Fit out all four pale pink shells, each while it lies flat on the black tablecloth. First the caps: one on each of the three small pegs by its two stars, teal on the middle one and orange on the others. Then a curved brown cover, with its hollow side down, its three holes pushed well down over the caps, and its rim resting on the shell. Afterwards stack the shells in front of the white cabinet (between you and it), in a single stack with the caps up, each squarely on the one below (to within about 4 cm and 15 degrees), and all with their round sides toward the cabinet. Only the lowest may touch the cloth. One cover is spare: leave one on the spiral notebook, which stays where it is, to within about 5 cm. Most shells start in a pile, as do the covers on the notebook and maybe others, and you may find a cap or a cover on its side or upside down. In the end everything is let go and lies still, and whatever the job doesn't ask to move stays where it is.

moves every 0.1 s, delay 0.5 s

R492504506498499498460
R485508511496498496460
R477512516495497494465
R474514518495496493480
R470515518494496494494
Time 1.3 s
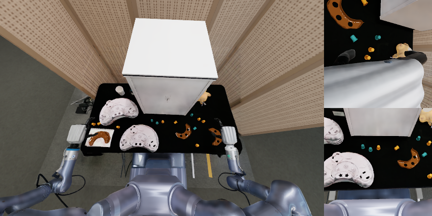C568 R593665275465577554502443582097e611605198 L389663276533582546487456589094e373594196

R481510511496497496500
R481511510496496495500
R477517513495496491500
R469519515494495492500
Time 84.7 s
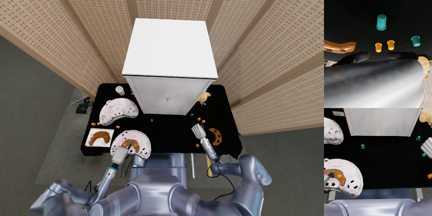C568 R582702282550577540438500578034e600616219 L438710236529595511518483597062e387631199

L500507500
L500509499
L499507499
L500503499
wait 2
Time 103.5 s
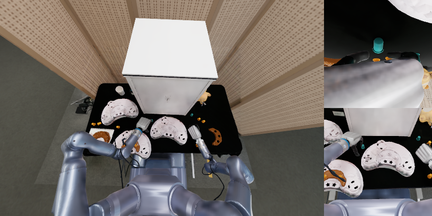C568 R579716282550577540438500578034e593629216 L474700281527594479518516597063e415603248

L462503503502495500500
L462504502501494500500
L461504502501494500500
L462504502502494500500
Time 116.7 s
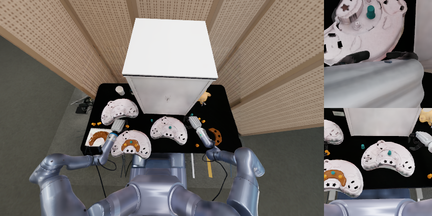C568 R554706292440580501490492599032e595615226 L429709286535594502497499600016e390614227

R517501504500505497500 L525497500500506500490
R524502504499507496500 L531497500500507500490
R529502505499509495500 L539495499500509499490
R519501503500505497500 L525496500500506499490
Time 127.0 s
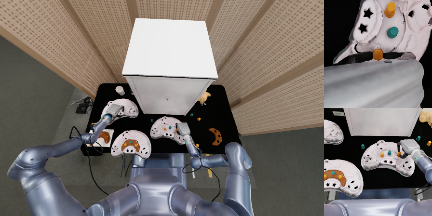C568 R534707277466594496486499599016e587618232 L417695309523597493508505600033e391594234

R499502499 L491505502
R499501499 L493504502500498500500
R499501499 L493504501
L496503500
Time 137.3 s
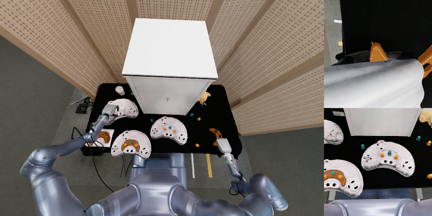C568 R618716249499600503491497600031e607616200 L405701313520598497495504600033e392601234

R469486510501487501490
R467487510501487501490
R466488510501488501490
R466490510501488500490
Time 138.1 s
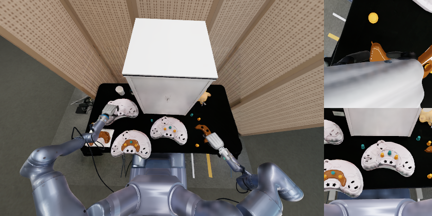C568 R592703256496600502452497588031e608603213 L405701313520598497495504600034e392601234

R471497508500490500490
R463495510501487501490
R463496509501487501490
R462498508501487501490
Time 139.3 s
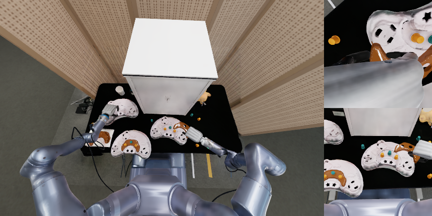C568 R554699265496600500416497554031e596598232 L405701313520598497495504600034e392601234

R486503502500493500490
R488504502501493500490
R488503502501493500490
R490503501501495500490
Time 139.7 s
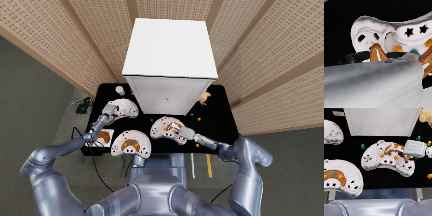C568 R542701268496600500408496538031e589600238 L405701313520598497495504600034e392601234

R491502501501495501490
R491502500500495501490
R493503501501496500490
R495504500
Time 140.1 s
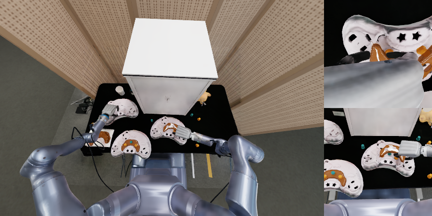C568 R537703269497600500404497529031e585602240 L405701313520598497495504600034e392601234

R497502500
hold
hold
hold
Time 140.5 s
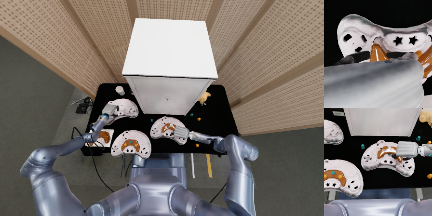C568 R534705269497600501403497523031e583605241 L405701313520598497495504600034e392601234

hold
R499501499500499501490
R499503499500498501490
R500506499
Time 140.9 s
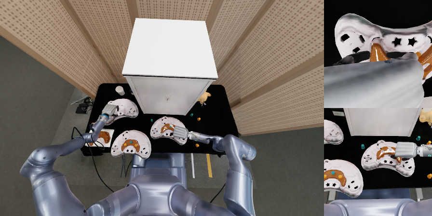C568 R533706269497600501402497521031e582606241 L405701313520598497495504600034e392601234

R500507500
R500507499
R500505499
R500504499
R500505500
R500504500
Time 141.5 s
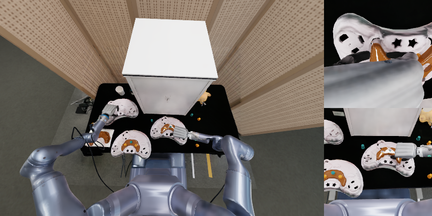C568 R533708269496600501402496520031e582608241 L405701313520598497495504600034e392601234

hold
hold
hold
R500500499499500500515
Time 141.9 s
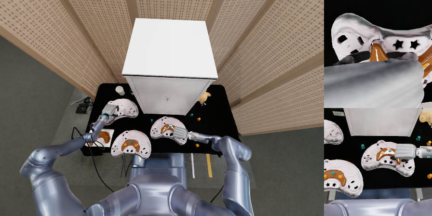C568 R533710269496600501402496520031e581610240 L405701313520598497495504600034e392601234

R500499500499500500515
R500493501500500500511
R500488501
R492491514
R483497527
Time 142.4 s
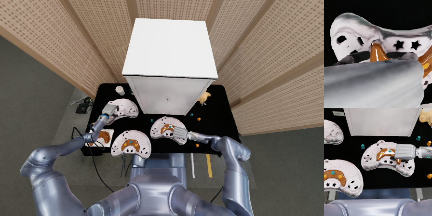C568 R533711269496600501402496520031e581611240 L405701313520598497495504600034e392601234

R482499528
R483500524
R484500523
R485499521
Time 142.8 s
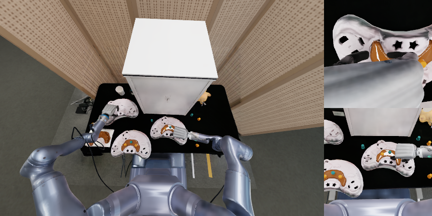C568 R533708269496600500402496520035e581609241 L405701313520598497495504600034e392601234

R489500516
R493500510
R497505503
R499509500
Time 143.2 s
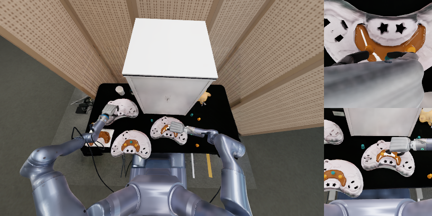C568 R526708279496600500402496520035e576610243 L405701313520598497495504600034e392601234

R500510498
R500506498
R499503496
R499502494
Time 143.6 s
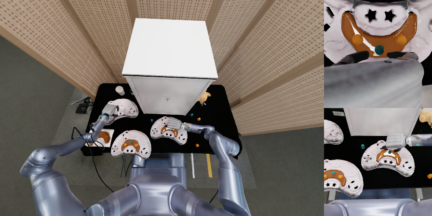C568 R523708285496600501402496520035e572613244 L405701313520598497495504600034e392601234

R499502494
R499503493
R500504493
R500504493
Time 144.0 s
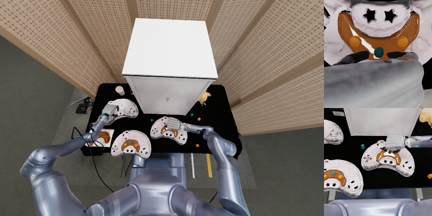C568 R522711284496600501402496520035e571616243 L405701313520598497495504600034e392601234

R500504494
R500504494
R500504495
R501504495
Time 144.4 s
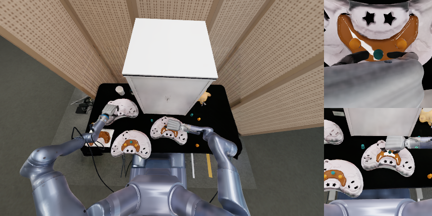C568 R522711283496600502402495520035e572615243 L405701313520598497495504600034e392601234

R501504495
R500504495
R500504495
R501503495
R501503495
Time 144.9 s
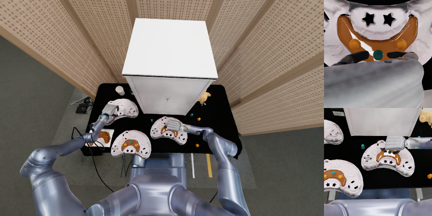C568 R522711283496600502402495520035e572615243 L405701313520598497495504600034e392601234

R500504495
R501504495
R501504495
R501496495499499499513
R501488496499499499513
R500486498498505502507
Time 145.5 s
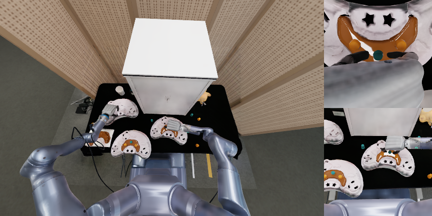C568 R522711283495600502402495520035e572615243 L405701313520598497495504600034e392601234

R499486502497511506500
R499490498495515508500
R500491497496517509500
R499493495495518509500
R500494495494518509500
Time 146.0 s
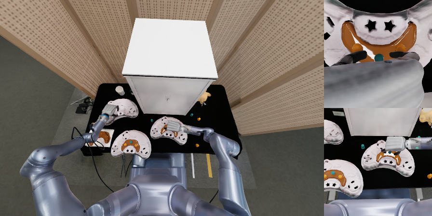C568 R522708281496600500402496520044e573612244 L405701313520598497495504600034e392601234

R501495495495518509500
R501496494495518509500
R500497494494517509500
R500498493495517509500
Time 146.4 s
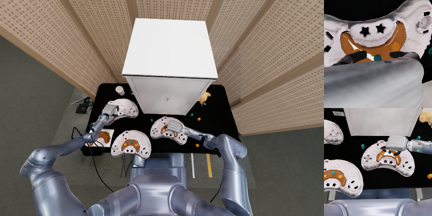C568 R521705278484599496409487540045e578610242 L405701313520598497495504600034e392601234

R500500493495517509500
R500501492494518510500
R501501494495518509500
R501502494494517509500
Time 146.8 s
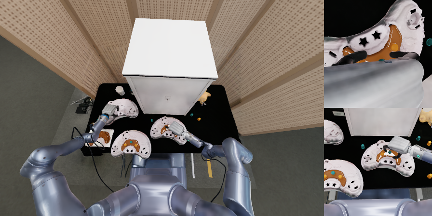C568 R521704275470595494424480562045e585613237 L405701313520598497495504600034e392601234

R501503494494517509500
R501504494495517509500
R501505495495517509500
R502505496495515508500
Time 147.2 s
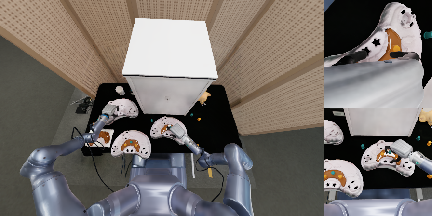C568 R520704271457590496444477580045e588620230 L405701313520598497495504600034e392601234

R502503498496511506500
R502504500497508504500
R501506500498508504500
R502508500498508504500
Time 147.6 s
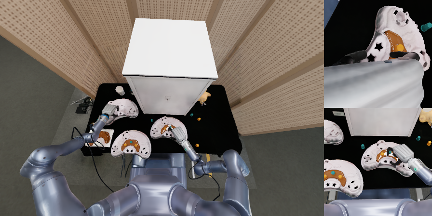C568 R520706268446584500468479592045e589628223 L405701313520598497495504600034e392601234

R502505501498505502500
R503501502
R502499502
R502500502
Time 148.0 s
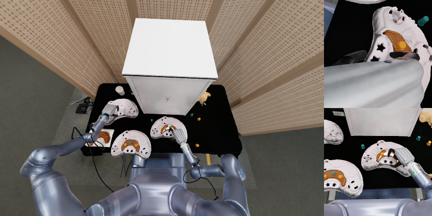C568 R520707267439579504483482597045e588633217 L405701313520598497495504600034e392601234

R503500502
R503500502
R502500502
hold
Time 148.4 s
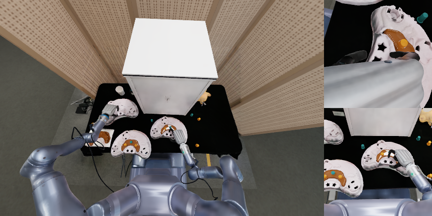C568 R520709266437577506489483598045e587636215 L405701313520598497495504600034e392601234

hold
hold
R501501500501500500532
R501502501501500500532
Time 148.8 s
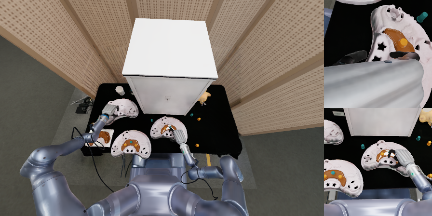C568 R520709266437578506489483598045e587635215 L405701313520598497495504600034e392601234

R499503499500500500515
R499503499500500500505
R499505498
R499507498
R499508498
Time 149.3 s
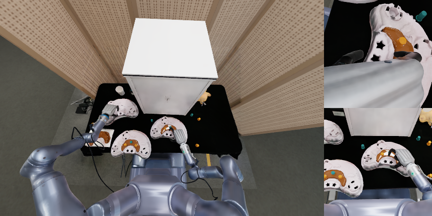C568 R521709267438578507489483598066e587636215 L405701313520598497495504600034e392601234

R499508499
R499506498
R499506498
R499507498
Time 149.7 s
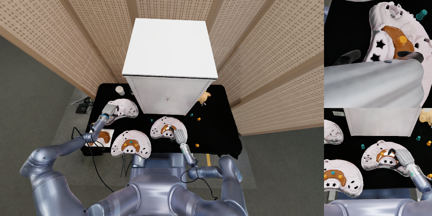C568 R521710267438578507489482598074e586636215 L405701313520598497495504600034e392601234

R499505498
R499504497
R499504497
R499504497
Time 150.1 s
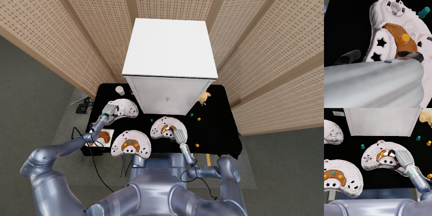C568 R521713267438578507489482598074e584638214 L405701313520598497495504600034e392601234

R499504497
R499504497
R499504497
R499504497
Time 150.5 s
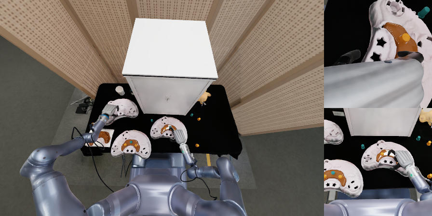C568 R521713267437578508490481598074e584639214 L405701313520598497495504600034e392601234

R499504497
R499504497
R499504497
R499504497
R499504497
R499504495
R499504493
R499504493
R499503495
R499503496
R499503496
R498503497
R499503497
R499502497
R499502497
R499502497
R499502498
R499502498
R499502498
R499502498
R499502498
R499502498499499500460
R499502498499499500460
R499502498499499500460
R499502499499499500460
R499502499499499500460
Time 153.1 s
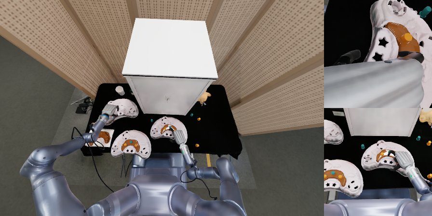C568 R521714266438578508490481598075e584639213 L405701313520598497495504600034e392601234

R499496499
R499490499
R502488500501501500490
R506486504502502500490
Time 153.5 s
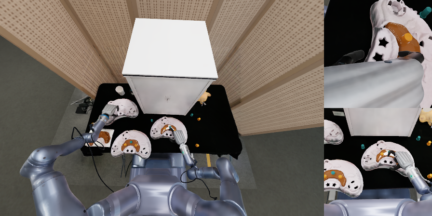C568 R521714266437577508490482598068e584639213 L405701313520598497495504600035e392601234

R520483504503506501490
R532480503503508501490
R531482503503507500490
R531484503504507500490
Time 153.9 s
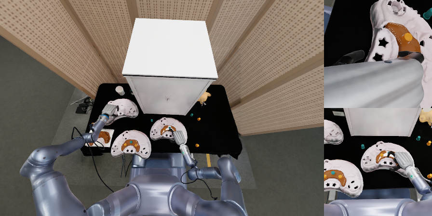C568 R520713264438578505488484598067e586637214 L405701313520598497495504600035e392601234

R534486502503507500490
R538487501503508500490
R538487502503507500490
R538488501503507500490
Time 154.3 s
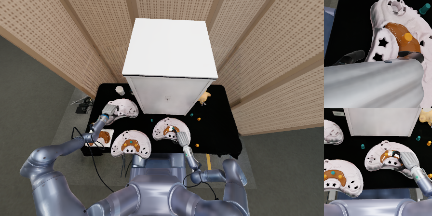C568 R528709263438578508494484599067e590634212 L405701313520598497495504600035e392601234

R539488502504507500490
R538490501503507500490
R539491501503507499490
R539491501503507499490
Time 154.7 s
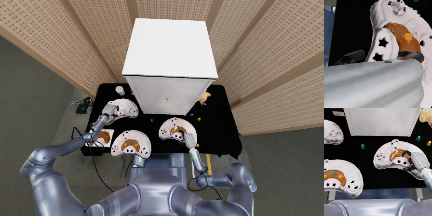C568 R541706261439578514502484599067e596631208 L405701313520598497495504600035e392601234

R539492501503506499490
R539493501503506499490
R539494501503506499490
R524493503503504499490
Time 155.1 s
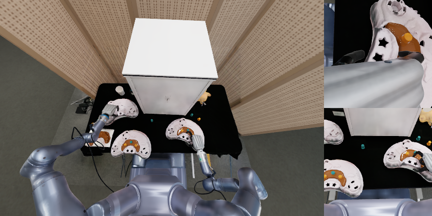C568 R555704259441578520511484598067e601626203 L405701313520598497495504600035e392601234

R524494503503504499490
R531495502503506500490
R541496500503507499490
R539497500503507499490
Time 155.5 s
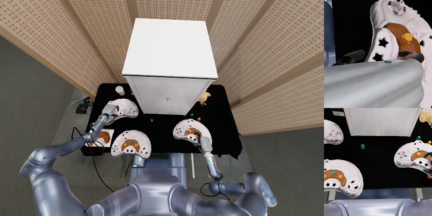C568 R570704256443578524519484597067e604623199 L405701313520598497495504600035e392601234

R538498501503507498490
R533498502503506499490
R523497503503505500490
R517498503502505500490
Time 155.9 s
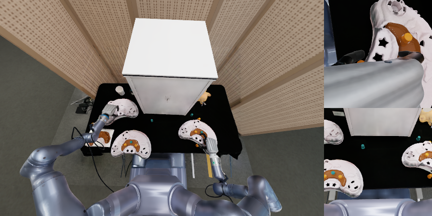C568 R581705255444578528526484595067e605621196 L405701313520598497495504600035e392601234

R515499504502505500490
R515499504503504500490
R512498504503503500490
R510497504503503499490
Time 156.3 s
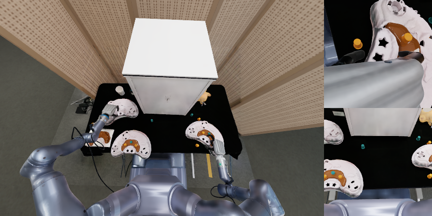C568 R595707253448579533534484593067e606621193 L405701313520598497495504600035e392601234

R509496505503503500490
R506495505503502500490
R504496505503501500490
R502499506503501500490
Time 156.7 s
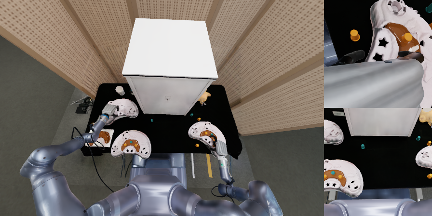C568 R601709252449579535539485591067e605623192 L405701313520598497495504600035e392601234

R502500506
R501498505503501500490
R502495505503500500490
R502493506503500500490
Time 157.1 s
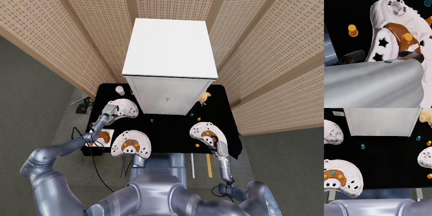C568 R603710251450579537542485590067e605624191 L405701313520598497495504600035e392601234

R502493506503500499490
R501493506
R501493506
R501495504
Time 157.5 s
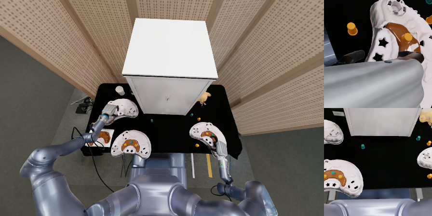C568 R603712251450578537542485589067e603626191 L405701313520598497495504600035e392601234

R500497503
R500498502
hold
hold
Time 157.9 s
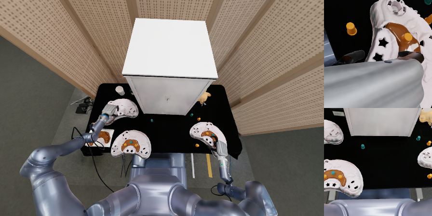C568 R603712252451578538542484589067e603626191 L405701313520598497495504600035e392601234

hold
R500502500499501501490 L501501500500500500540
R499504500 L501502500500501500540
R500507500 L501502500500501500522
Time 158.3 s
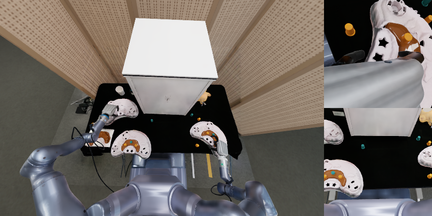C568 R604711253451578539542482589067e603626191 L405701313520598497495504600035e392601234

R501508500 L500503500500500500508
R501506499 L500506500
R501503499 L500508499
R501501499 L500507499
L500507499
